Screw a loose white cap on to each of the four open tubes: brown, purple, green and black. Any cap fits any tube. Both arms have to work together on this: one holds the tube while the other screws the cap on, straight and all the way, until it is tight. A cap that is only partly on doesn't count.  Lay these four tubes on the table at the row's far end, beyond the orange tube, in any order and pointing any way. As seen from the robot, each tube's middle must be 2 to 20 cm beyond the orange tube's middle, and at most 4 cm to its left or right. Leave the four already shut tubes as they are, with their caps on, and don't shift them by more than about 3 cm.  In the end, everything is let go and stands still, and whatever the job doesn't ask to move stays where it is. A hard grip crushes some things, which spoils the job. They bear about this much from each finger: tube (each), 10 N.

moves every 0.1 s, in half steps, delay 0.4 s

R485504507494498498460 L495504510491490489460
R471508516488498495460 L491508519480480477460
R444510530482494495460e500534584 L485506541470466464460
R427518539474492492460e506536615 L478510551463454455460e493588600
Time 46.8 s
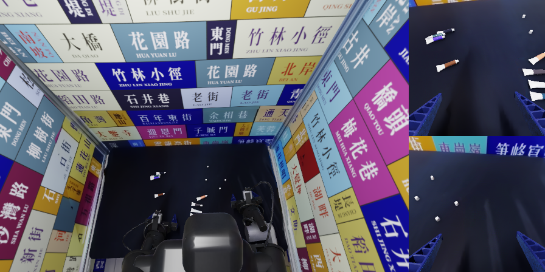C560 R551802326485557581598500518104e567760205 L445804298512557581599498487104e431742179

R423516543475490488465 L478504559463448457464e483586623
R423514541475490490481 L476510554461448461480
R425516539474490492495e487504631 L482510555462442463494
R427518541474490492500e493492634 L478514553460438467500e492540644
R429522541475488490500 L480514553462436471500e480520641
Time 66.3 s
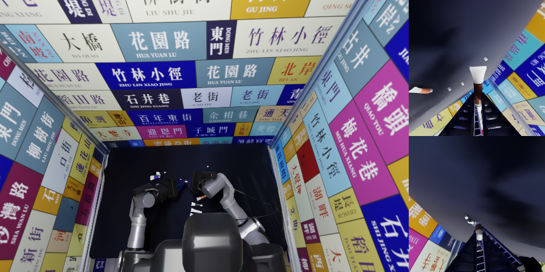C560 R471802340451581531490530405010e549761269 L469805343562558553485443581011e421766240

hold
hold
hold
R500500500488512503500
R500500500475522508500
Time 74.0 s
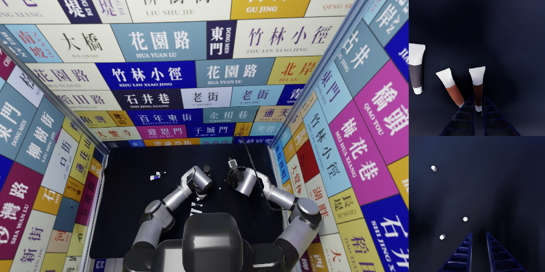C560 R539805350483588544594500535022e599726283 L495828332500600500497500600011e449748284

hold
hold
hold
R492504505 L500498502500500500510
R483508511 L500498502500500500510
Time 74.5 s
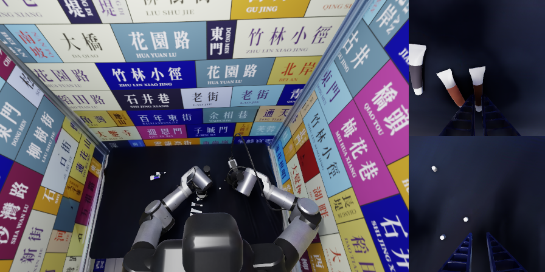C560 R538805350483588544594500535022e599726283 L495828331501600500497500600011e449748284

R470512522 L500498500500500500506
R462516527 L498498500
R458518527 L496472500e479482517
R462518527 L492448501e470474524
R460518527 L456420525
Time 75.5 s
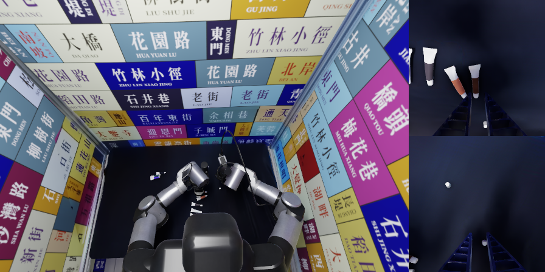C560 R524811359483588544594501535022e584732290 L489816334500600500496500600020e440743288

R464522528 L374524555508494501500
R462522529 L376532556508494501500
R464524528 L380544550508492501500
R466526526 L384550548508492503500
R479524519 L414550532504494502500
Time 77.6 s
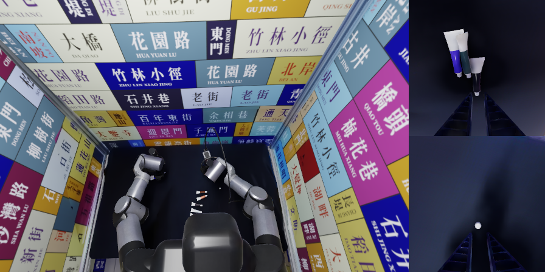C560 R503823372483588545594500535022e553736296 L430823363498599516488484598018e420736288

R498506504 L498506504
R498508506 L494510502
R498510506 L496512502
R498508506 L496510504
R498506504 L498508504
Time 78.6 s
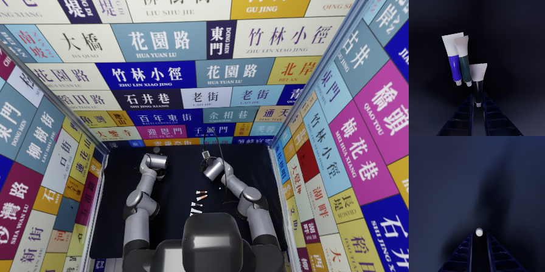C560 R502828374483588544593500536022e546736296 L429828363490599512490487599015e433733294

hold
hold
hold
R500502498 L500500504
R500504498 L500500506
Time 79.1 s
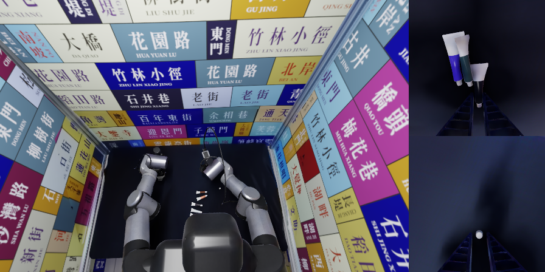C560 R502828374483588544593500536022e545736296 L429828363491599512489488599015e433733294

R500504498500500500485 L500500504500500500495e529482512
R500504498500500500485 L498500500498500500495e518488507
R500504496500500500493
R500504496
R500504498
R502504498
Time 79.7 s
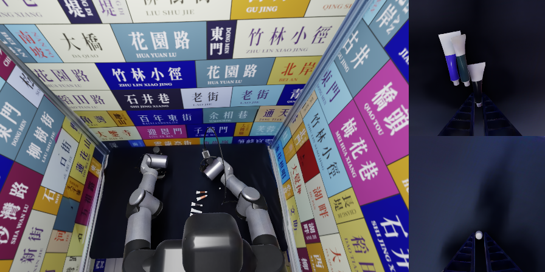C560 R502828374483588544593500536012e545736296 L429828364491599512490487599012e436731295

R502504496
R502504496
R502504496
R502504498
R502504498
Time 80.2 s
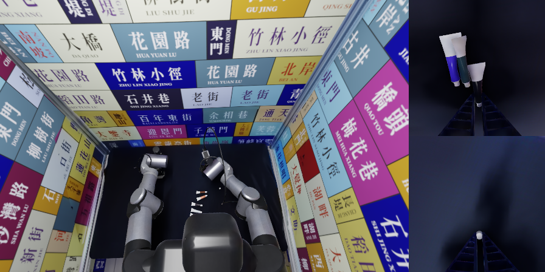C560 R502828374483588544593500536010e545736296 L429828364490599512490487599012e437731296

R502502496
R502502496
R502504498
R502504498
R502502498
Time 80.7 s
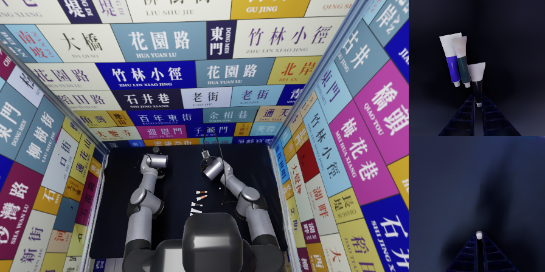C560 R502828374483588544593501536010e545736296 L429828364490599512490488599012e437730296

R499474490 L506480500
R499474490 L506474496
R490454493 L507460492e422526471
R480436471507496513500 L529454480509504491500
R474442468511492517500 L541454483513506487500
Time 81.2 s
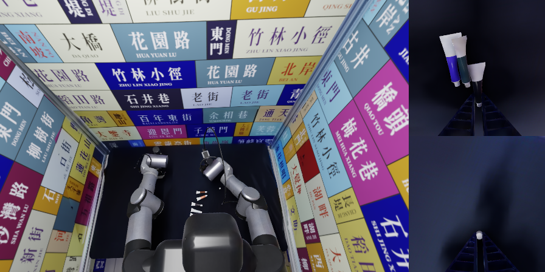C560 R502827373483588544594501535010e547736296 L430828364491599511490488599012e435731295

R464434439514490525500 L555446462515510479500
R446416416528486552500 L588442452533516458500
R431416397539476573500 L602450441546520445500
R424438382537474577500 L609470427548520443500
R418446384535478579500 L611476429550518441500
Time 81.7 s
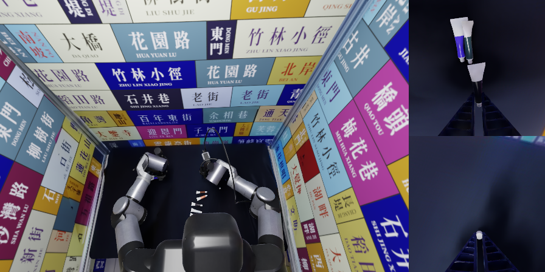C560 R499815366475584547593507537010e564738293 L436816360498598517490482598012e417738284

R433478423526484560500e491572395 L582490442537512454500e498552382
R450506466517490539500 L551498459524506470500e511536423
R478506498509496519500 L523498484511502485500
R498504502 L500504494
R502496504
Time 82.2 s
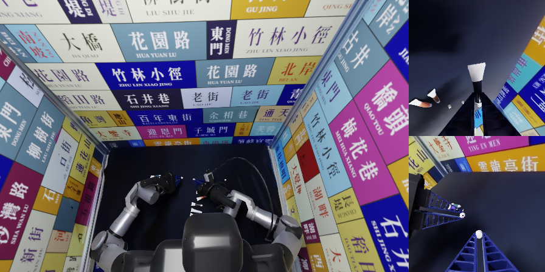C560 R479798341425532557566543562010e586753268 L464806346548572551489448585012e399750253

R500494502
R500494502
R500494502
R500496502
hold
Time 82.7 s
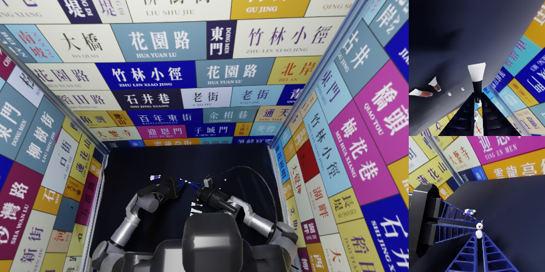C560 R475799338420519556558547566010e582758262 L469805343555563555485443581012e400754245

hold
R496498506500500498500
R491498509498498496500
R492498503
R494502504498500496500
R492506505496500496500
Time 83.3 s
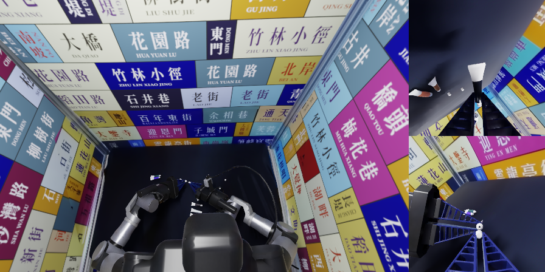C560 R475799339420520556558547567010e582758263 L468805343555563555485443581012e400754245

R490500503
R492504501498498498500
R490510501496498496500
R494506504
R496504502
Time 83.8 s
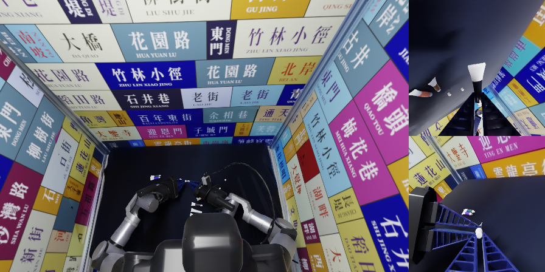C560 R473799341420523555559546566010e581757266 L468805343555563555485443581012e400754245

R494506500
R492506499
R492506499
R492506499
R492506499
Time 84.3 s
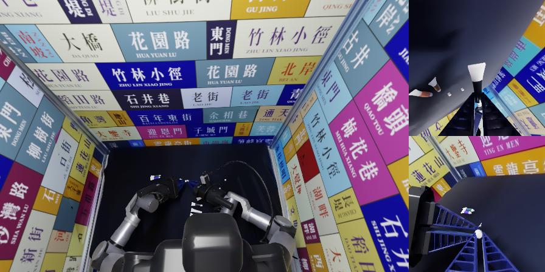C560 R472800341420525554559546566010e581756268 L468805343555563555485443581012e400754245

R496504502 L504500498
L504500498
hold
hold
R500500502465528510500
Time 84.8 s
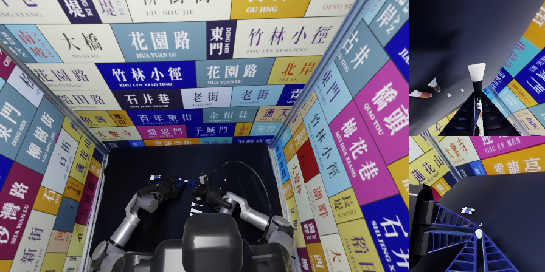C560 R470801341420525554559546566010e578757268 L468805343555563555485443581012e400754245

R500500502432558521500
R502496500422568527500
R502496500422568527500 L502496500
R502496502422568525500 L502496500
R502496502457538515500e444502498 Le500500500
R502496502492508505500e513496519 Le500500500
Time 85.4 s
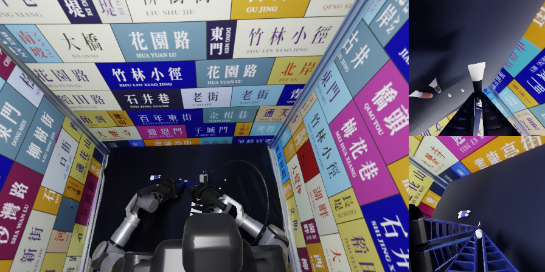C560 R470802342433538564567568530010e571763259 L468806343555563555485443581012e400754245

Re525496520 Le500500500
Re519496517 Le500500500
Re519496517 Le500500500
R498500498467528510500
R500500500465528510500e470494522 Le500500500
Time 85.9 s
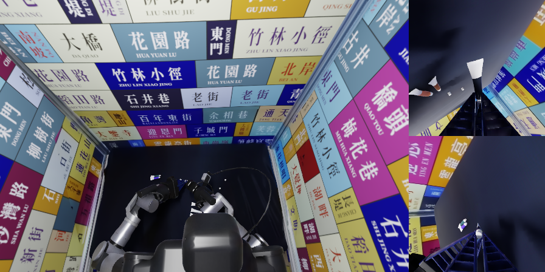C560 R470802342450558565558578475010e553768252 L469805342555563555485443581010e400754245

R498494502490508505500e512492531 Le500500500
R504502502e528492528 Le500500500
Re524492526 Le500500500
Re522492526 Le500500500
R502502500465530510500
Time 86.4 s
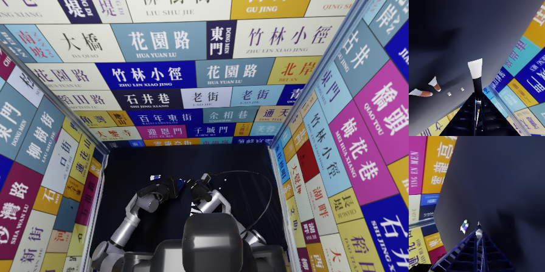C560 R470802341455565561550575457010e550767256 L468805343555563555485443581010e400754245

R502502500465530510500e478488535 Le500500500
R498496504492508503500e516486535 Le500500500
R504502502e528488530 Le500500500
R502502502467530510500
R502500502465530510500
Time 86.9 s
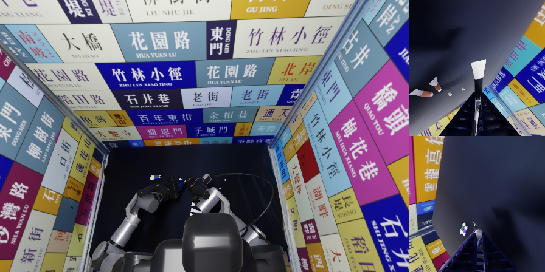C560 R470802341459571557542570442010e551765261 L468805342555563555485443581010e400754245

R502496506490510503500e501490520
R506500504e515494515
R506500504
R504500504
R504500504
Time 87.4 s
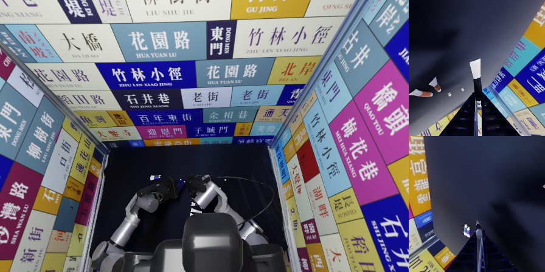C560 R469802341462578550529561427010e548763266 L468805343555563555485443581010e400754244

R504500502
hold
hold
hold
hold
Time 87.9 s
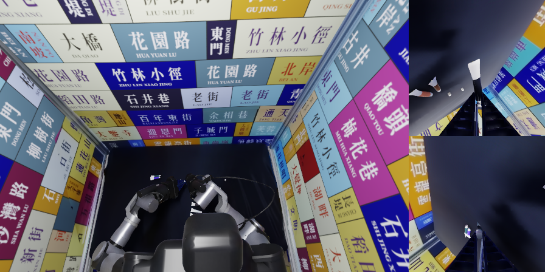C560 R470802341462578550529561426010e549762268 L468805343555563555485443581010e400754244

hold
R500500500488510503500
R500500500488510503500e499490520 Le500500500
R500500502484514505500
R502502500476522506500
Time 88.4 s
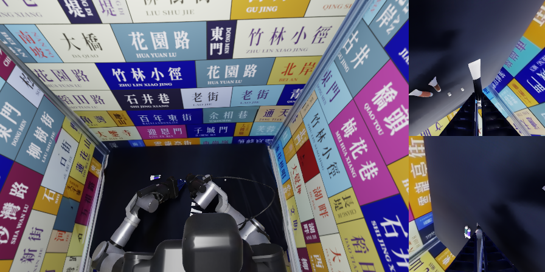C560 R470802341463578550529561426010e549762268 L468805343555563555485443581010e400754244

R500500502471526508500e490480533
R500500502471524510500e499474540
R504500502472522506500
R504500502471524508500
R500500502471526510500
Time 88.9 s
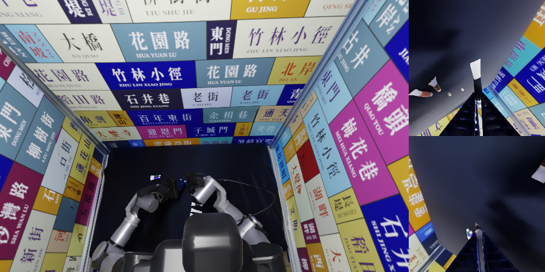C560 R470802341465584541513548413010e546760272 L468805343555563555485443581010e400754244

R500502500469526508500e504474534
R500500500469524508500e511468541
R506502504474522506500
R504502502471524508500
R500502500469526510500
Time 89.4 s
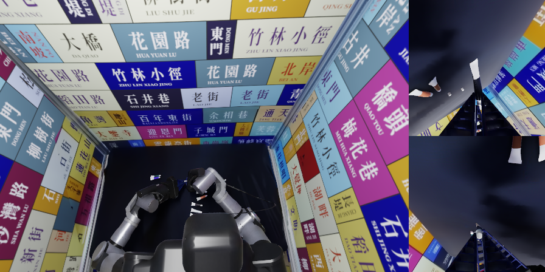C560 R470802341466590527492526404010e544755278 L468805343555563555485443581010e400754244

R500500500469526510500e506474526
R500500500469524508500e514472531
R506502504474522506500
R502502500471524508500
R502502500469526508500
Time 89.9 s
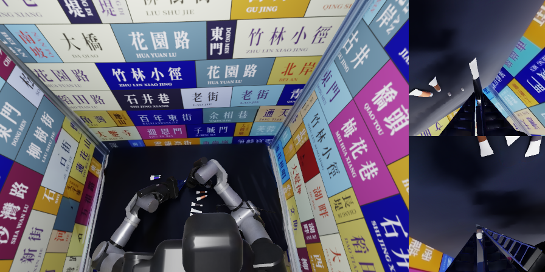C560 R470802341461592508466493406010e543749285 L468805343555563555485443581010e400754244

R498502500469526508500e507478521
R500502498469524510500e513476521
R508504503474524506500
R504504500472526506500
R500500500469524510500
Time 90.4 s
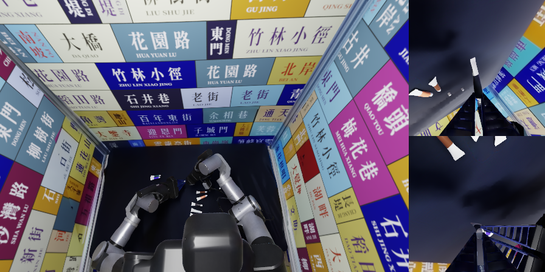C560 R470802341454588493448466422010e543744290 L468805343555563555485443581010e400754244

R498500498469524510500
R500502498469526508500e503484510
R498500498469524510500e505484512
R508506501472524506500
R504506498471526508500
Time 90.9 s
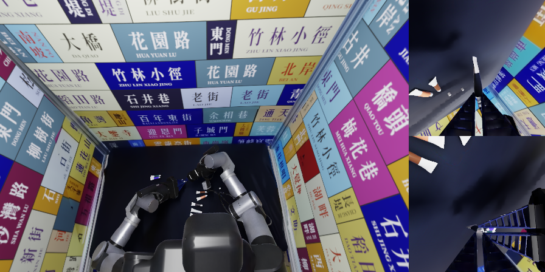C560 R470802341444581481436443448010e543739294 L468805343555563555485443581010e400754244

R500502500471524510500
R502504498469524510500e491482509
R498500498469526510500
R504506498470526506500
R502504498482514505500e492488505
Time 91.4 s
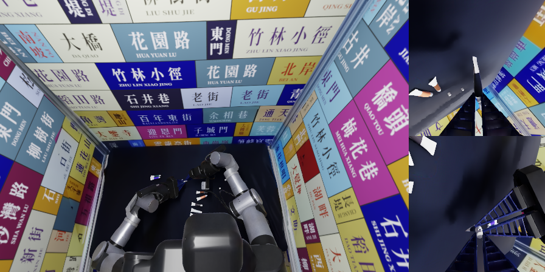C560 R470801341432569475434428480010e543736296 L468805343555563555485443581010e400754244

R500502498494502502500e492488505
R496498498
Re502506498
Re506510496
Re506512494
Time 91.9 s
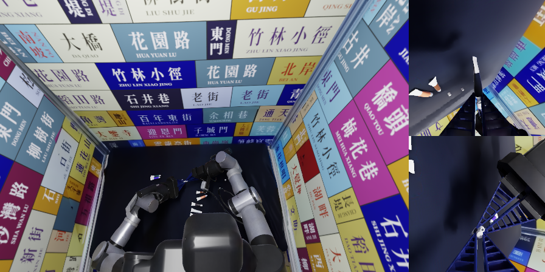C560 R470802341424559475437423508010e542733297 L468805343555563555485443581010e400754244

Re506512496
Re506512496
Re508512497
Re508512497
R500500500481516507500
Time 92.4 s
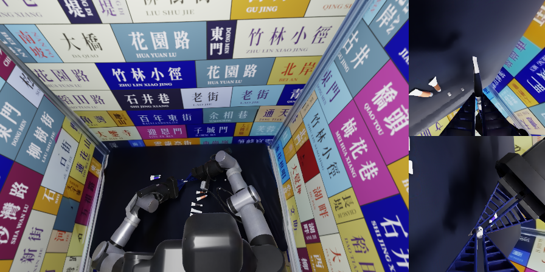C560 R470802341424559474437423509010e541731298 L468805343555563555485443581010e400754244

R500500500465530512500
R504504500478518506500
R504502502494504502500
R502498504
hold
R502500504
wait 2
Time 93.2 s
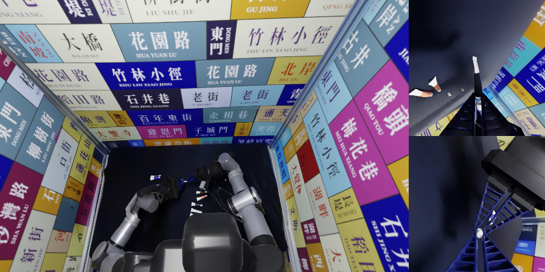C560 R469801340417551476444422528010e542733297 L468805343555563555485443581010e400754244

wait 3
R506496498
R512490497
R510490497522494506500 L488510501493502512500
R506490498543488513500 L474518502486504523500
R509494489579472521500e575598429 L456526505475510536500
R509492489599464523500 L442536500467512546500
R509492491597466519500 L438536504466514550500
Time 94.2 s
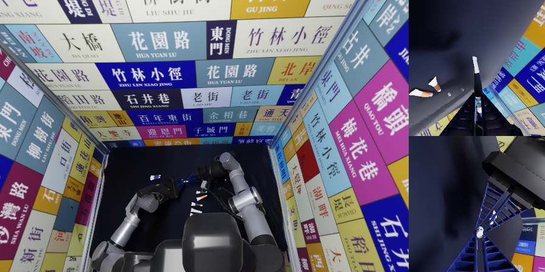C560 R471800341417551476444422528010e544734296 L468806342554564554486444581010e400753246

R508490495597470517500 L442540500465514548500
R510492497597472513500 L448546502463514546500
R512492495596472509500 L452554501461516545500
R512492497598472505500e528518466 L468544502469512536500
R512492497598474501500e528516468 L480532501480506525500
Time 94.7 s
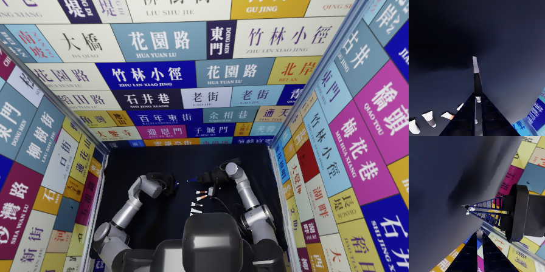C560 R473799340413549490459419458009e558752283 L457814341533589531509464593010e400747262

R511498491599474495500 L488524499489502511500
R511494493599476493500 L492518499
R512494497597478489500 L496512502
R512494497599480485500 L500510502
R512494495600482481500 L498504502502500502516
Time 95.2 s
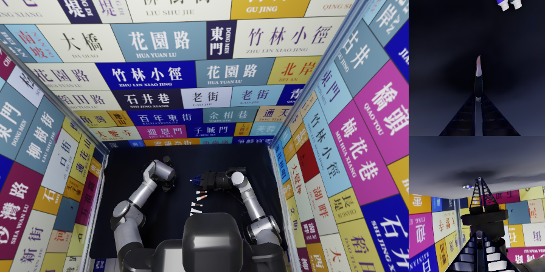C560 R477796340410542510484491402010e565759272 L448825341502600501528498596010e417741283

R514496495598482479500 L496502502502500502516
R512496495596484475500e523508459 L492502497500500500509
R514496495596488471500e525506456 L486504497
R511498487595486464500 L484504497
R509498489593488462500 L486504497
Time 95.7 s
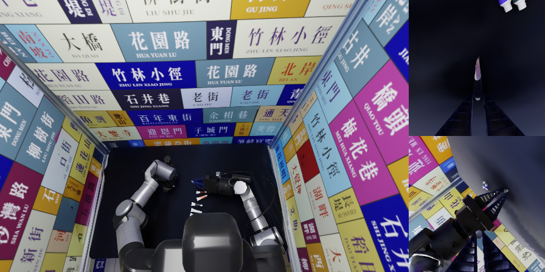C560 R480795339411535529510577437010e568764261 L448828341501600500528500596017e419741284

R509496491593490460500 L490502497
R511500491591494458500
R507500490568496467500
R503502490544498477500
R498498496523498490500
